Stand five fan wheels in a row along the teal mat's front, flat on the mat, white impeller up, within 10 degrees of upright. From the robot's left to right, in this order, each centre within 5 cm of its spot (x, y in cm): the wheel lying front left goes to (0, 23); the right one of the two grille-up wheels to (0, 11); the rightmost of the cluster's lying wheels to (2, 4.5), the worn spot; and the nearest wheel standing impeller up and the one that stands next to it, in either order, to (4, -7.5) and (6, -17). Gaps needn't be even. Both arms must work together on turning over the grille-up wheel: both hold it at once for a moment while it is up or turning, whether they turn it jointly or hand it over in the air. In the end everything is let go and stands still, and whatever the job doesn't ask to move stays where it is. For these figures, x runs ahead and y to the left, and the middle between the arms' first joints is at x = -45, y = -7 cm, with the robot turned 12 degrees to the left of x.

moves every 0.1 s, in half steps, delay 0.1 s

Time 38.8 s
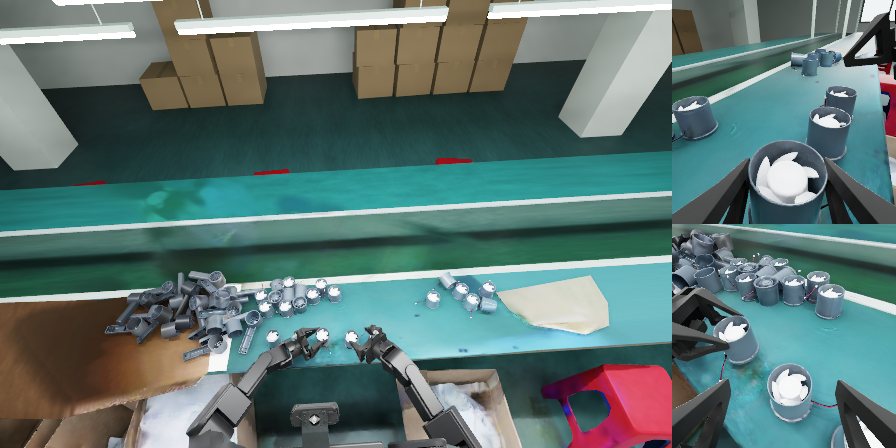C546 R509786383435537567574508567076e587775289 L477799390585509551551502414053e391771308

L499530498
L497524499
L498518496
L500512496
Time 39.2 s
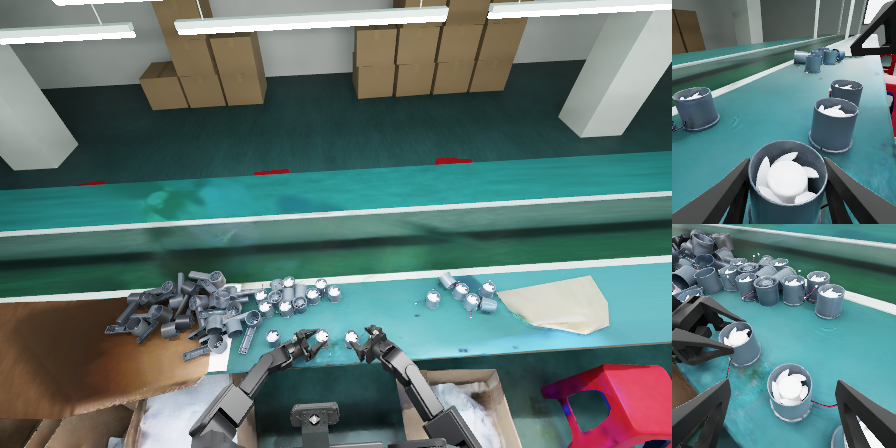C546 R509786383435537567574508567076e587775289 L477802391585508552553501415053e393771308

L500510496
L500508496
L500508496
L500508496
L500508496
L500508496
L501506497
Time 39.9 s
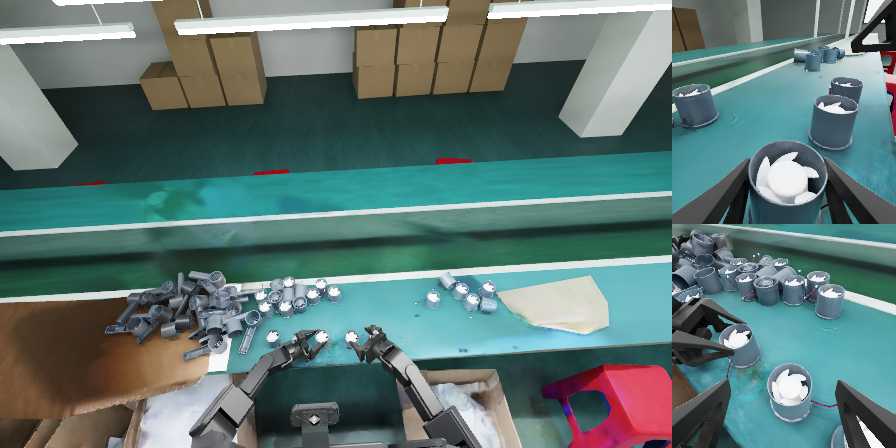C546 R509786383435537567574508567076e587775289 L477803390585509552553501415053e393772308

L499504498
L499504498
L499504498
hold
L499504498
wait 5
L501502497500500500526
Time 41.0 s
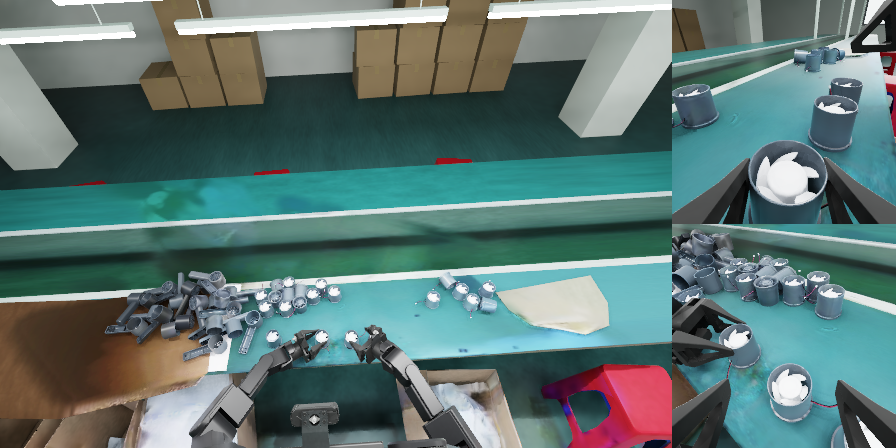C546 R509786383435537567574508567076e587775289 L477803390585508553553501415053e393772308

L499504498500500500526
L487482493500500500519
L473454496
L462424508500498504507
